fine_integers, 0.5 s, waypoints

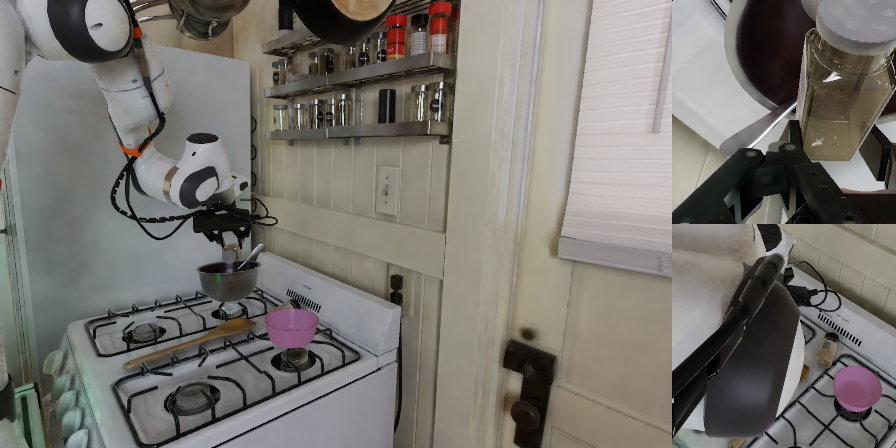R 556 368 199, 37 39 -85, -84 53 -12, 42. Camera 77 -646 463, 64 75 -18, 76 -64 2
55614,36844,19950,-12928,22485,2125,4154

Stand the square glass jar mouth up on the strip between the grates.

55518,36582,21349,-13001,22338,2017,167
